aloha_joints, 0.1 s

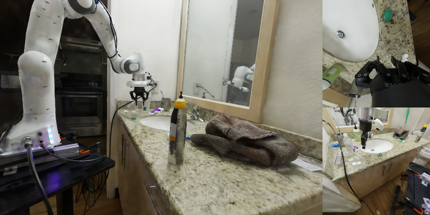R joints -19 12 15 -128 2 150 -37, 589 -32 81, 17 6 -98, -47 88 -3, 49. Camera -241 -822 242, 80 58 -15, 59 -80 5
[-0.325, 0.214, 0.254, -2.230, 0.040, 2.613, -0.640, 0.55]

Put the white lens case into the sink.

[-0.282, 0.162, 0.282, -2.264, 0.018, 2.576, -0.634, 0.55]
